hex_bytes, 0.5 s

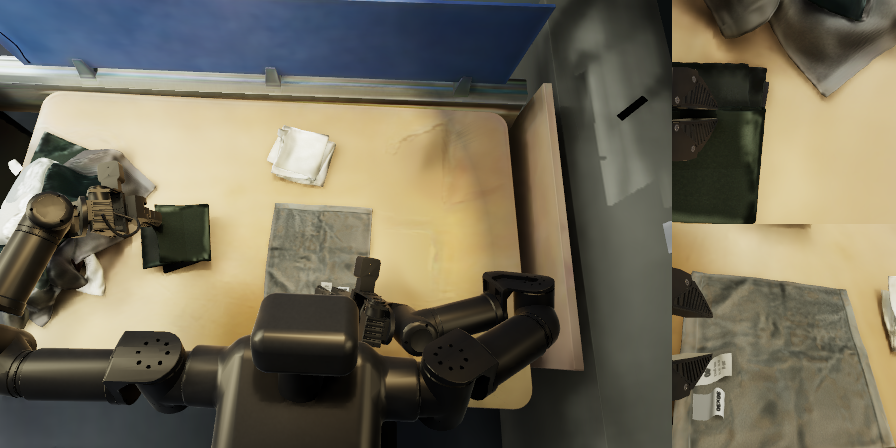R -9 1083 150, -42 84 35, 89 45 -3, 35. L -481 1079 339, -2 99 14, 98 -1 18, 9. Camera 1193, 1 96 29, 100 -1 0

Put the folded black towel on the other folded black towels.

800800800800800800AD27E07108D88097FB7FBFFF
